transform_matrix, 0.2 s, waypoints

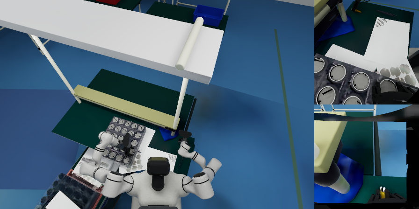R 407 -229 16, 53 -14 -84, -26 -96 0, 16. L 273 205 93, -1 -43 -91, -100 1 1, 47. Camera -123 14 1387, 55 0 -84, 1 -100 1
right matrix: 0.809 -0.262 0.526 0.407 -0.222 -0.965 -0.139 -0.229 0.544 -0.004 -0.839 0.016; gripper: 0.016
left matrix: -0.005 -1.000 -0.009 0.273 -0.905 0.008 -0.425 0.205 0.425 0.006 -0.905 0.093; gripper: 0.047

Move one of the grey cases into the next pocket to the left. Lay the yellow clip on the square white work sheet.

right matrix: 0.812 -0.253 0.527 0.406 -0.213 -0.967 -0.137 -0.228 0.544 0.000 -0.839 0.042; gripper: 0.000
left matrix: 0.004 -1.000 -0.004 0.273 -0.906 -0.002 -0.423 0.206 0.423 0.005 -0.906 0.118; gripper: 0.037
